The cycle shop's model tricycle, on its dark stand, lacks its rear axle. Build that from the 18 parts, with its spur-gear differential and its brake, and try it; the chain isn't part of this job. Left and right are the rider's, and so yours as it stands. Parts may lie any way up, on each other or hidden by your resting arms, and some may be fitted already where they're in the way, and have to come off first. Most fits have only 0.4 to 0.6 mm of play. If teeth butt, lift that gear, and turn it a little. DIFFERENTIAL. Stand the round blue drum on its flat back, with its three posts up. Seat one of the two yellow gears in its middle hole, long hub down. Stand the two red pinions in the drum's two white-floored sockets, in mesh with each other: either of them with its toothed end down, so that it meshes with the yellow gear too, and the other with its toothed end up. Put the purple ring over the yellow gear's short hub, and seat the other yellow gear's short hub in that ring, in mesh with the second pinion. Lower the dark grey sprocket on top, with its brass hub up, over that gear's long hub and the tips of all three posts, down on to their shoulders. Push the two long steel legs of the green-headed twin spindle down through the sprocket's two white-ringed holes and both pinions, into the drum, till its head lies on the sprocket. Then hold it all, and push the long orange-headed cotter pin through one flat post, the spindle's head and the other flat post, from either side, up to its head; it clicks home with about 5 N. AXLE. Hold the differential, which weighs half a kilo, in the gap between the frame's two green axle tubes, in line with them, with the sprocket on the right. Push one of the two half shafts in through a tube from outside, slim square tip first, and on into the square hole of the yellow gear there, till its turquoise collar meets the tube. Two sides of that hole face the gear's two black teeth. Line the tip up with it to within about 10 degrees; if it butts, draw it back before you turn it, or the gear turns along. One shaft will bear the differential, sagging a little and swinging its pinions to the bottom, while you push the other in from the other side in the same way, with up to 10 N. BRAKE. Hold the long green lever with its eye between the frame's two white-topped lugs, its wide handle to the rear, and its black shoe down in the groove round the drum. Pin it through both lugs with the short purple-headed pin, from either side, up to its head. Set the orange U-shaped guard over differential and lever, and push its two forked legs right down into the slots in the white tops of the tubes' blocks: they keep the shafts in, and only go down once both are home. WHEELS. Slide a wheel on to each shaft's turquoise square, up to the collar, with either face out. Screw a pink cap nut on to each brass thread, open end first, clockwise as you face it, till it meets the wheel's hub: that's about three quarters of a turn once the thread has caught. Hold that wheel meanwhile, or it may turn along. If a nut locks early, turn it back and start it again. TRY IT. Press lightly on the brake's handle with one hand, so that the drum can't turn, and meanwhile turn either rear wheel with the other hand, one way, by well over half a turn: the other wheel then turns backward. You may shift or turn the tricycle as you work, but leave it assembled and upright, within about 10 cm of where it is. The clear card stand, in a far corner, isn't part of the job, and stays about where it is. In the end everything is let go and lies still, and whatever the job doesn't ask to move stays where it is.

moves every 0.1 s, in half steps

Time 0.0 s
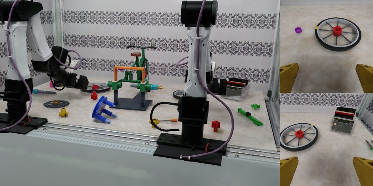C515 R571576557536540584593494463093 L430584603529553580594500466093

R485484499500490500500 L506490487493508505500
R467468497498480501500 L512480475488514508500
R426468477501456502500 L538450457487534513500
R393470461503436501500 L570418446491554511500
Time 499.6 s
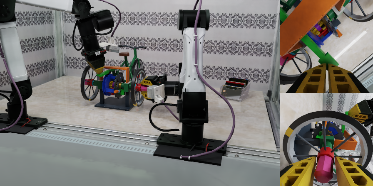C515 R503572550407507536491401495030 L463558546521597512545501411000

R503502501500502500492 L506520498498500505500
R503502501500502500492 L506520498498500505500
R503502501500500500495 L506520498498502505500
R502502499500500500495 L506520498498502505500
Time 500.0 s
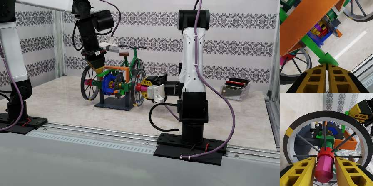C515 R503572550407507536491401495029 L463558546521597512545501411000

R500502500500500500506 L506520498498502505500
R500502500467502514500 L510516499499502503500
R500502500433504527500 L513510500500500500500
R500502500411504535500 L513510500
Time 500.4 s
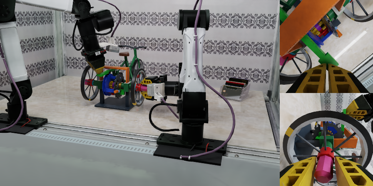C515 R503572549407507536497401510029 L463558546522597512545501411000

R500502500401504538500 L513510502
R500502500397506540500 L511510502
R500502500395506540500 L511510502
R501502502392506542500 L511512502
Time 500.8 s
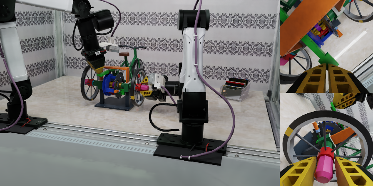C515 R503573549407507535513415551029 L463558546522597512545501411000

R500502500392506542500 L513510500
R501502502390504542500 L511512501
R501502502390506542500 L511512501
R501502502390506542500 L511512501
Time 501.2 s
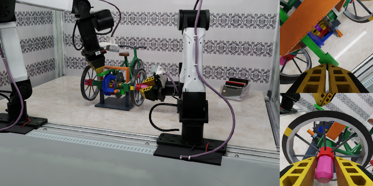C515 R503573549407506535528453583029 L463558546522597512545501411000

R501502502392506542500 L511512501
R501502502392504542500 L511512501
R501502502392504542500 L511512501
R501502502392504544500 L511512501
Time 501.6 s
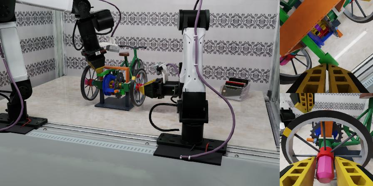C515 R503573549406506535535503594029 L463558546522597513545501411000

R501502502394506543500 L511512501
R501502502394506543500 L511512501
R499502503394504541500 L511512501
R499502503392504542500 L511512501
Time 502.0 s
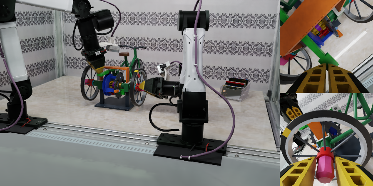C515 R503573549406505535532551580029 L463558546522597512545501411000

R501502502392504542500 L511512501
R501502502394504541500 L511512501
R501502502394506541500 L511512502
R501502502395506540500 L511512502
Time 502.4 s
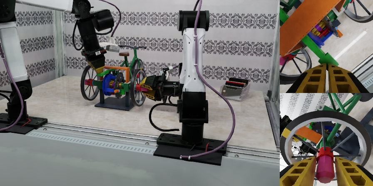C515 R503573548406505535521587544029 L463558546522597512545501411000

R501504502394506543500 L511512501
R501502502396504542500 L511512501
R500502500398504542500 L511512501
R500502500403504538500 L511512501
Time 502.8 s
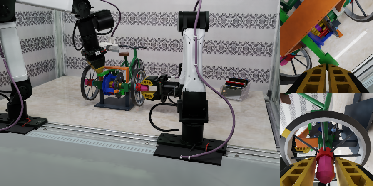C515 R502572548407504535504600498029 L463558546522597512545501411000

R500502500409504536500 L511512501
R498502501433502525500 L511512501
R500504500457502517500 L511512501
R500502500476502510500 L511512501
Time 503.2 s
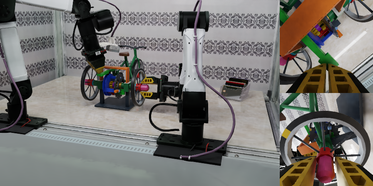C515 R502572548407504535493595469029 L463558546522597512545501411000

R501504502486502507500 L511512501
R500504500491500503500 L511512502
L511512501
L511512501
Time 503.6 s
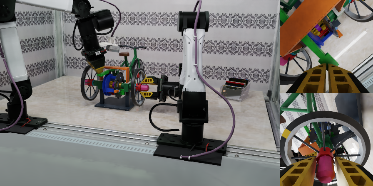C515 R502572548407504535491593465029 L463558546522597512545501411000

L511512501
R500502500498500501517 L511512502
R500502500500500500517 L511512501
R500502500502500499510 L511512501
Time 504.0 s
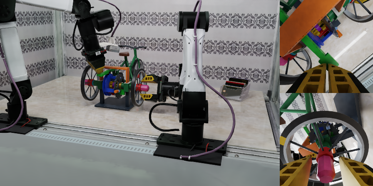C515 R502573548407504535490592463045 L463558546522597512545501411000

L511510501
L509512501
L510510503
L509512501
L511510501
R500500500511500496500 L511512501
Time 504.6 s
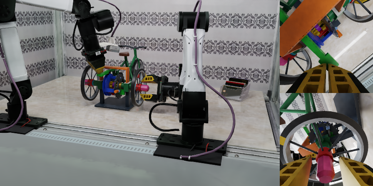C515 R502573548407504535490593463045 L463558546522597512545501411000

R500500500519500493500 L511510501
R500500500552498480500 L511510501
R500498500583496469500 L511510501
R500498500606494459500 L509510501
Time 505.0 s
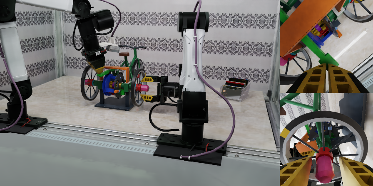C515 R502573548407504535499599487045 L463558546522597512545501411000

R500498500620494454500 L510512503
R500498500625494452500 L511510501
R500498500629494451500 L511510501
R500498500630492449500 L511512501
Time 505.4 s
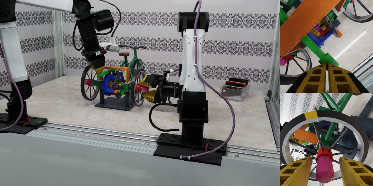C515 R503573548406504535521587545045 L463558546522597512545501411000

R500498500630492449500 L510510503
R500498500630492449500 L511510501
R500496500628492449500 L511512501
R500494500628492449500 L511512501
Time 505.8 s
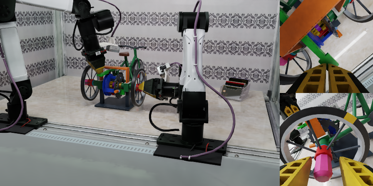C515 R503575549406505535534537586045 L463558546522597512545501411000

R500492500628492449500 L510510503
R500490500622494454500 L509510501
R500488500616494456500 L511512501
R500486500581496470500 L511510501
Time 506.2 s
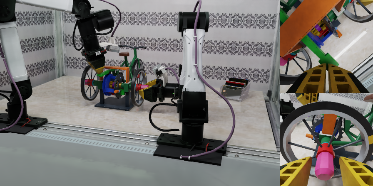C515 R503575549406506535533477592045 L463558546522597512545501411000

R499486498550496480500 L511510501
R499486498525498491500 L511510501
R499486498513498495500 L511510501
R499486498 L509512501
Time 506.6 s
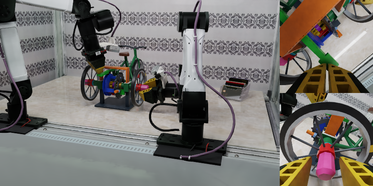C515 R503575549406506535530461587045 L463558546522597512545501411000

R499486498 L510510503
R499488498 L510510503
R499494498 L511512501
L511510501
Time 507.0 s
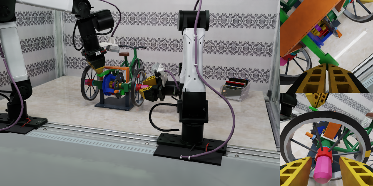C515 R503573550406506535530458586045 L463558546522597512545501411000

R499504498494500500500 L511510501
L509512501
L509510501
L509510501
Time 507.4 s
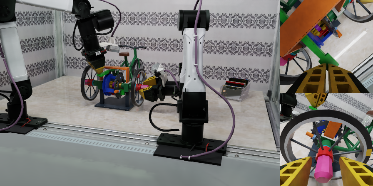C515 R503573550406506535530461587045 L463558546522597512545501411000

R500502500500500500495 L511510501
R500500500500500500495 L511512501
R500500500500500500492 L509510501
R500500500500500500492 L510512503
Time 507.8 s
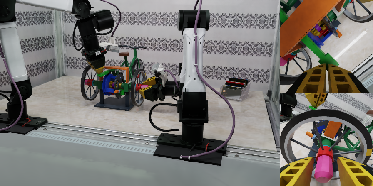C515 R503573550406506535530461587037 L463558546522597512545501411000

R500500500500500500492 L509512501
R500500500500500500492 L511510501
R500500500500500500492 L511510501
R500500500500500500492 L511510501
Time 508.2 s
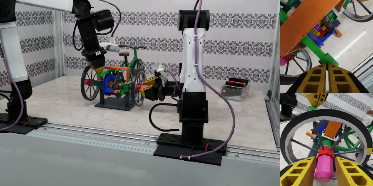C515 R503573549406506535530461587031 L463558546522597512545501411000

R500500500500500500495 L509510501
R500500500500500500495 L509512501
R500500500500500500506 L509510501
L511510501
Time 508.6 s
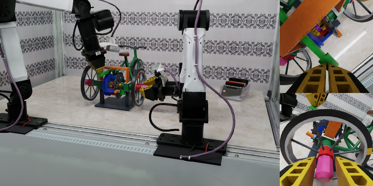C515 R503573549406506535530461587030 L463558546522597512545501411000

L511512501
L509510501
L509510501
L509512501
L511510501
L511510501
R500500500463502515500 L509510501
R500500500424504531500 L510512503
R500500500399506539500 L509512501
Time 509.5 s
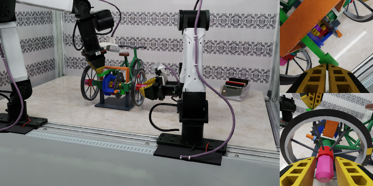C515 R503573549406506534532479592031 L463558546522597512545501411000

R500500500388506543500 L511510501
R500500500385506546500 L511512501
R500500500383506547500 L509512501
R500500500381506548500 L509512501
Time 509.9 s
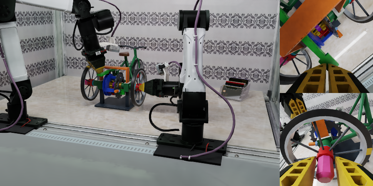C515 R503573549406506534534536587031 L463558546522597513545501411000

R501500502385506546500 L509512501
R501500502385506546500 L511512501
R501500502387508546500 L510512499
R501500502385508546500 L510512499
